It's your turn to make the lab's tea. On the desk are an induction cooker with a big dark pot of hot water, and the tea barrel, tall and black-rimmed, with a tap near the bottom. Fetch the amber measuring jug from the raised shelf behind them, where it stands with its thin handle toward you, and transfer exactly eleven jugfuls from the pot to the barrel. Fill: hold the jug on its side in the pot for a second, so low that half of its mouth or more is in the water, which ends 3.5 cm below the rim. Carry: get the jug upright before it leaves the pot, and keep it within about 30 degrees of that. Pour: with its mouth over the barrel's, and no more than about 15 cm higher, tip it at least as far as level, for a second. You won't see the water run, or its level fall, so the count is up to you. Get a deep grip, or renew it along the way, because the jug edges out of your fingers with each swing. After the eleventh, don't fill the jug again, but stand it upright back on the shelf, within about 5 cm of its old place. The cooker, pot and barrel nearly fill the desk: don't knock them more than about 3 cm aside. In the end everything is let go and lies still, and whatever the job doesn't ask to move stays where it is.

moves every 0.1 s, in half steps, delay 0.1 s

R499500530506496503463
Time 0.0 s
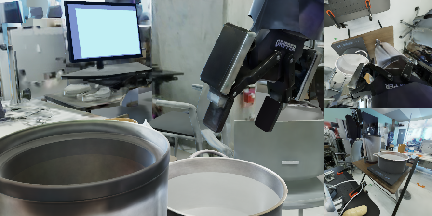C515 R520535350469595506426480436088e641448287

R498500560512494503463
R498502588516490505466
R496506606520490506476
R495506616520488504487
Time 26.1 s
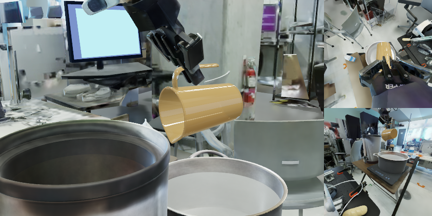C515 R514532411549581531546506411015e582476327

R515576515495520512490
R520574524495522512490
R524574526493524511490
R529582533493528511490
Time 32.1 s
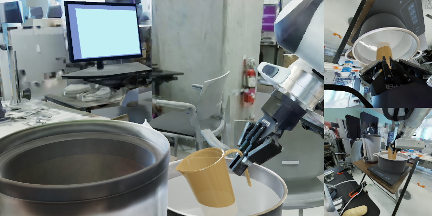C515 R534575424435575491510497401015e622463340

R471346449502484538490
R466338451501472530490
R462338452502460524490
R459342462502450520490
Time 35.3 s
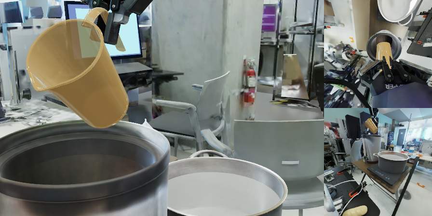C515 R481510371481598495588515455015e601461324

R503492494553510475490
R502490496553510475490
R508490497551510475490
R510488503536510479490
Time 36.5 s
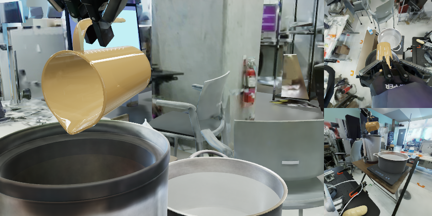C515 R481509365516577561589516457015e589463311

R496490518511506495490
R500486520506506497490
R501484516504506498490
R499488512504504498490
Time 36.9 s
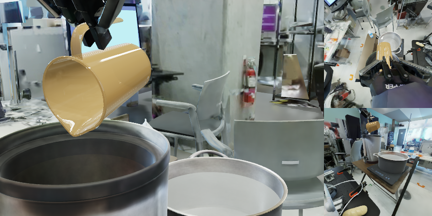C515 R481509366518575564588516456015e587465310

R495492508
R496496504
hold
hold
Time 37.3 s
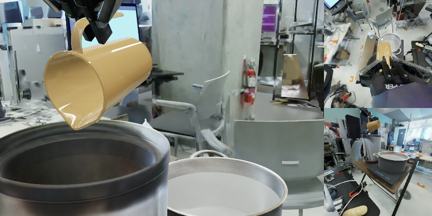C515 R480508367519574564588516455015e585466310

hold
hold
hold
hold
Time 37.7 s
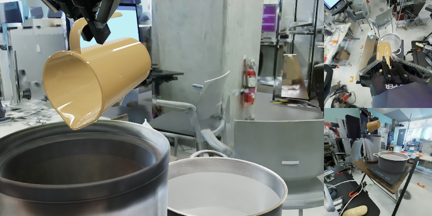C515 R480508367519574564588516455015e585466310

hold
R520494524496510500490
R538486548494520499490
R550482567492526503490
R535492551492520503490
R535500551489522505490
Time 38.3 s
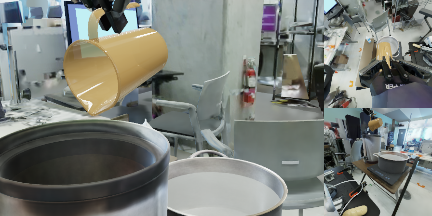C515 R487504376526574562583516446015e585467312

R539506552487524505490
R547508559485526507490
R534510545487520507490
R538514548489520507490
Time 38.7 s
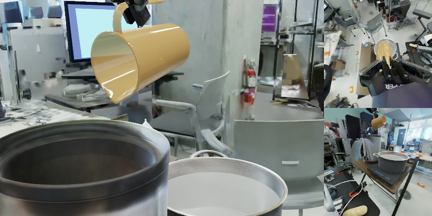C515 R494504385532575557576515437015e585468315

R542518548489520507490
R549522557489524507490
R538520542489520507490
R540524544489522507490
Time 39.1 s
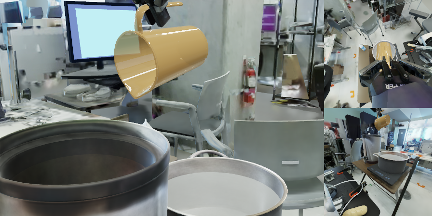C515 R501505394537577552570514430015e586468318

R542530546489524507490
R547536555489528509490
R534532541491522507490
R527550533491522507490
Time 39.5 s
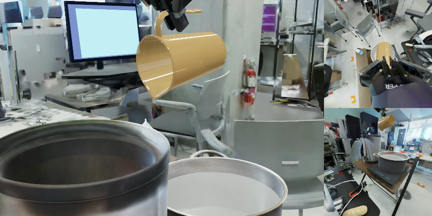C515 R508508402541579546563512423015e586469322

R520568524491524509490
R518586524489526509490
R512570517491522507490
R510576519491520507490
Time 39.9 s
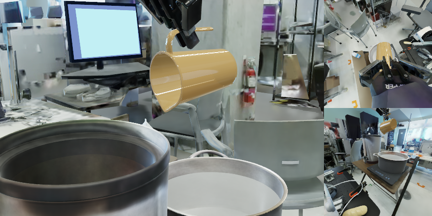C515 R512517407545580539555510417015e586472325

R509582515493520509490
R506592517493520509490
R505574513495516510490
R511578515493516509490
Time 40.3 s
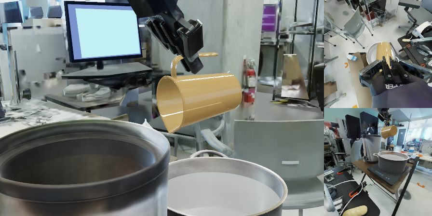C515 R514527410548581533548508413015e584475329

R514582517493518509490
R518592520493522509490
R515574515493518509490
R518576522493520509490
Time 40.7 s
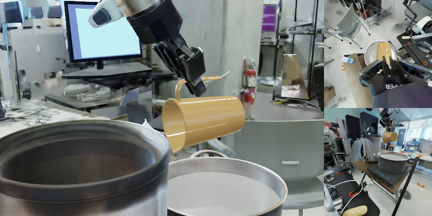C515 R516538413550582528541506409015e584478332

R524576526493522509490
R529582533493526509490
R522564526493522509490
R520570528493522511490
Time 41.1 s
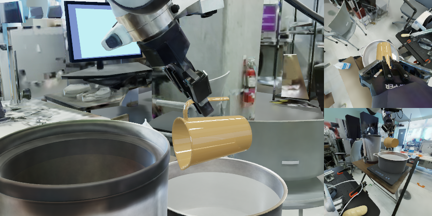C515 R521548418552583521533503406015e584481336

R516574528493524511490
R517582532493526511490
R510564525495520512490
R504572522495520512490
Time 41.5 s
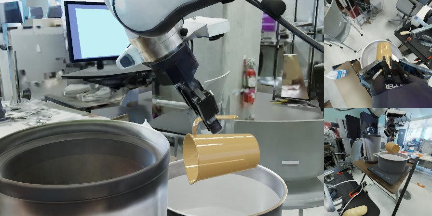C515 R525558422553584514525501403015e583485340

R500580518495520512490
R499586516495520512490
R497574514497518510490
R495568510497516510490
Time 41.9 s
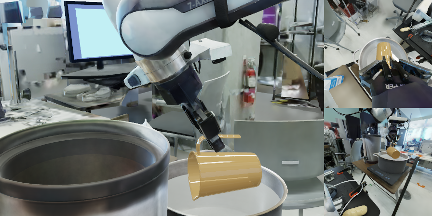C515 R527568424553585509519499402015e583490343

R493558507497514510490
R491552505497514510490
R491546505499512510490
R491542505499512510490
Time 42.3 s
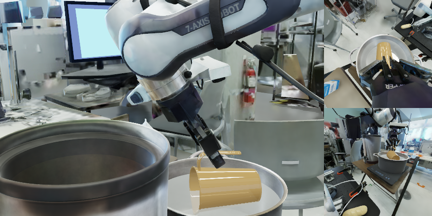C515 R528575425553585507516499401015e582493345

R494536503499512510490
R494532501497510510490
R494528503497510510490
R494528503499510510490
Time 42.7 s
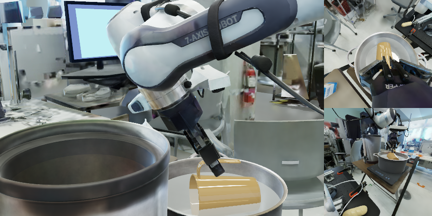C515 R528579425552585506514498401015e582495346

R494528503499510510490
R494524501499510510490
R494518499499510510490
R494514499499510508490
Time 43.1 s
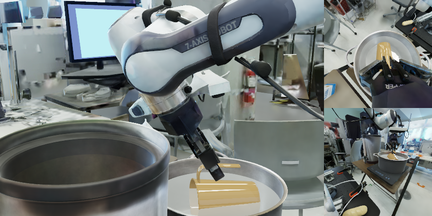C515 R528581426552585506514499401015e582496347

R494510499497508508490
R494510499497508508490
R494510497497508508490
R496508500499508506490
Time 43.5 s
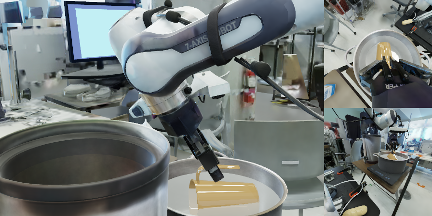C515 R527582426551586505512498401015e582496347

R496506502499504506490
R496504500
hold
hold
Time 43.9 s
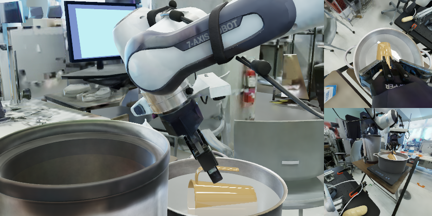C515 R527583426549587503510498400015e582497347

R500500496
hold
hold
hold
hold
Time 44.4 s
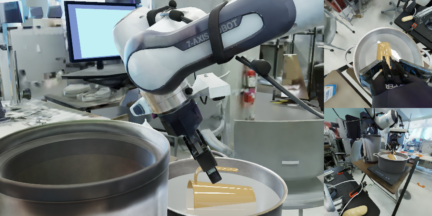C515 R526583426548587503510498401015e582496347

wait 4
R502496500
R502496500
R502496500
R502496500
R502496500
hold
hold
